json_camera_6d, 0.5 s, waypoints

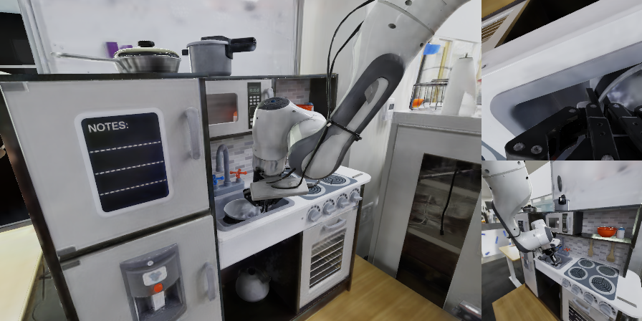R 71 150 710, 0 80 60, -99 8 -12, 6. Camera 342, -4 -95 -30
{"arm": {"position": [0.071, 0.150, 0.710], "rotation": [0.147, 0.593, -0.792, -0.989, 0.085, -0.120], "gripper": 0.006}}

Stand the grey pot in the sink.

{"arm": {"position": [0.067, 0.151, 0.716], "rotation": [0.143, 0.602, -0.786, -0.990, 0.080, -0.119], "gripper": 0.000}}
